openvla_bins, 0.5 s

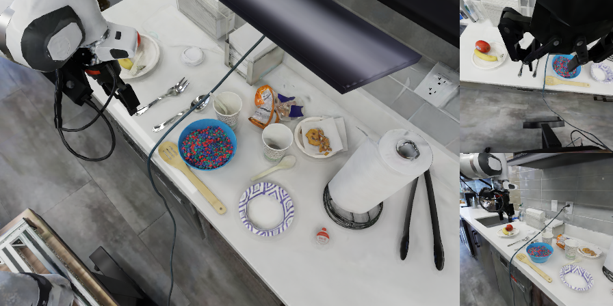R -263 -121 759, 2 49 87, 74 58 -35, 88. Camera 876, 0 -45 -89

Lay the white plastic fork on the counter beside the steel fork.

168 115 144 130 146 173 254
